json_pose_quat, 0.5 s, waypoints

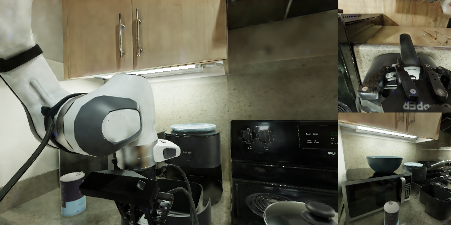R 325 -79 118, 13 0 -99, -5 100 0, 34. Camera 10 -272 391, 92 38 -1, 38 -92 -2
{"arm": {"position": [0.325, -0.079, 0.118], "rotation": [0.067, -0.025, 0.997, 0.000], "gripper": 0.034}}

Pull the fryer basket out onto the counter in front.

{"arm": {"position": [0.325, -0.081, 0.121], "rotation": [0.069, -0.025, 0.997, -0.001], "gripper": 0.018}}
